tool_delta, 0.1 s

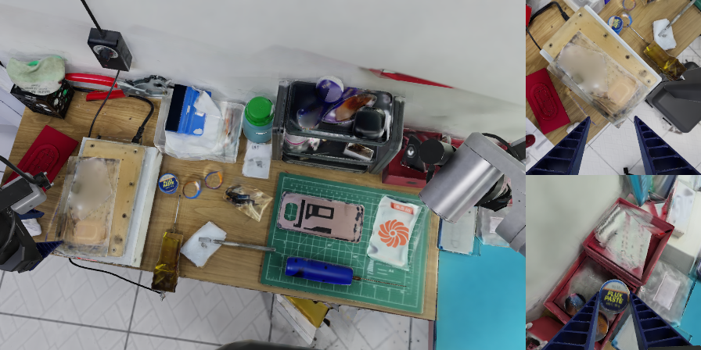R 426 894 247, 55 79 26, 43 -1 -90, 38. L -347 788 133, 34 91 26, 61 0 -79, 57. Camera 961, 0 96 27, 100 0 0

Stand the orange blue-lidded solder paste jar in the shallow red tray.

R498498507500501500493 L500500500500500500501
